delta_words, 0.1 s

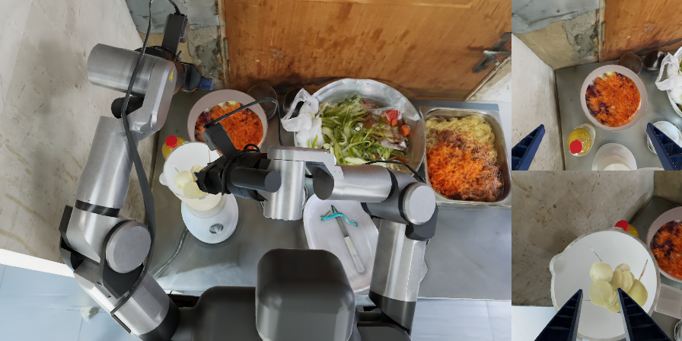R -106 822 297, -60 73 34, 70 28 65, 35. L -153 744 493, 9 82 57, 98 2 -18, 101. Camera 1261, 1 94 34, 100 -1 0

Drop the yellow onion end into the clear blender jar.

R right 29 up 2 away 4 tipnear 2 cw 4 tipright 1 open 1
